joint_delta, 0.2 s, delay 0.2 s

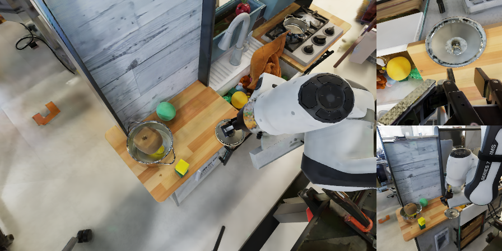R joints 34 55 -21 -113 -18 184 57, 620 136 73, 37 -12 -92, 25 97 -3, 34. Camera 508 423 616, 33 -30 -90, -67 -74 0

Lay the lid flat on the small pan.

R514508486492518520525499
